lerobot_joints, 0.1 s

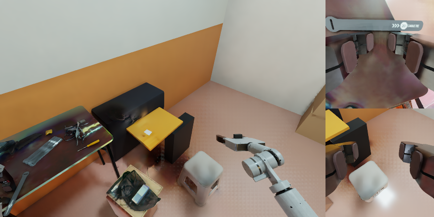R joints 111 -87 70 82 -9 -54 -159, 734 -429 -26, 76 -1 -65, 0 -100 1, 101. L joints -106 -66 71 -107 -20 129 90, 355 715 10, 0 1 -100, -98 -19 0, 44. Torso joints 290. Base. Camera 57 1 779, 77 0 -64, 0 -100 0
{"right_j1.pos": 110.8, "right_j2.pos": -87.2, "right_j3.pos": 70.4, "right_j4.pos": 81.8, "right_j5.pos": -8.7, "right_j6.pos": -53.9, "right_j7.pos": -158.7, "right_grip.pos": 100, "left_j1.pos": -106.0, "left_j2.pos": -66.0, "left_j3.pos": 70.9, "left_j4.pos": -106.8, "left_j5.pos": -20.4, "left_j6.pos": 129.4, "left_j7.pos": 90.3, "left_grip.pos": 43, "t1.pos": 290.1, "forward.pos": 0.0, "left.pos": 0.0, "turn_left.pos": 0.0}

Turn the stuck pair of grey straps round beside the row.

{"right_j1.pos": 110.8, "right_j2.pos": -87.2, "right_j3.pos": 70.4, "right_j4.pos": 81.8, "right_j5.pos": -8.7, "right_j6.pos": -53.9, "right_j7.pos": -158.7, "right_grip.pos": 100, "left_j1.pos": -106.1, "left_j2.pos": -66.8, "left_j3.pos": 70.7, "left_j4.pos": -107.4, "left_j5.pos": -19.6, "left_j6.pos": 129.9, "left_j7.pos": 88.6, "left_grip.pos": 46, "t1.pos": 290.1, "forward.pos": 0.0, "left.pos": 0.0, "turn_left.pos": 0.0}
